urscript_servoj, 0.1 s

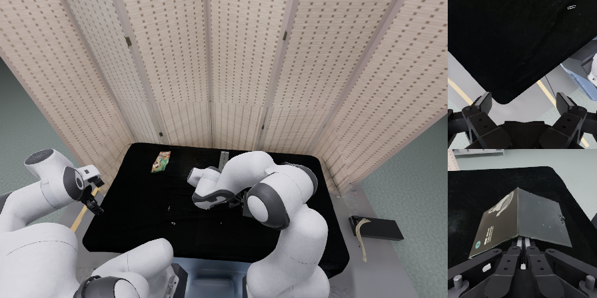R joints 3 21 38 -130 -43 92 120, 357 -127 136, -9 -81 -58, -99 11 0, 1. L joints 31 -42 17 -152 13 111 33, 210 509 315, -1 1 -100, -62 -78 0, 85. Camera -74 -38 1067, 65 3 -76, 7 -100 2
servoj([0.0491, 0.3639, 0.6667, -2.2608, -0.7571, 1.6094, 2.0962]) # right
rq_move(251) # right
servoj([0.5375, -0.7366, 0.2998, -2.6600, 0.2305, 1.9367, 0.5688]) # left
rq_move(0) # left

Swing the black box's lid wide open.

servoj([0.0399, 0.3529, 0.6533, -2.2026, -0.7584, 1.5710, 2.0331]) # right
rq_move(255) # right
